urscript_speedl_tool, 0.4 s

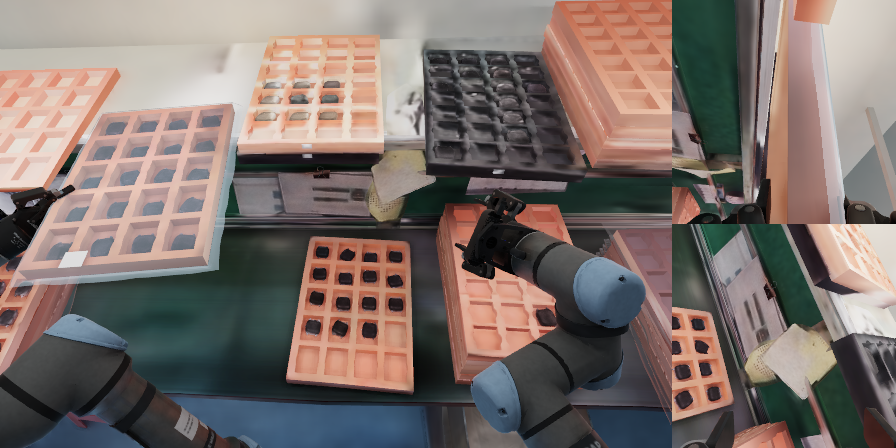R 219 612 508, -31 50 81, 37 -72 58, 88. L -598 624 626, 72 -8 69, -14 -99 3, 41. Camera 1138, -4 76 64, 100 5 0

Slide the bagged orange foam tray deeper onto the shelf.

speedl(in_tool([0.255, -0.041, 0.125, -0.18, 0.32, -0.47]), a=5) # right
rq_move(1) # right
speedl(in_tool([0.000, 0.000, 0.000, 0.00, 0.00, 0.00]), a=5) # left
rq_move(249) # left
